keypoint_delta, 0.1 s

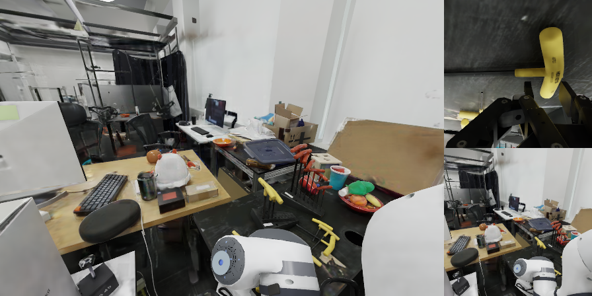R 149 546 353, 41 78 47, -77 1 64, 35. Camera 569, 0 36 93, 100 -1 0

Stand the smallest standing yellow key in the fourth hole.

R497502503499504495493503500
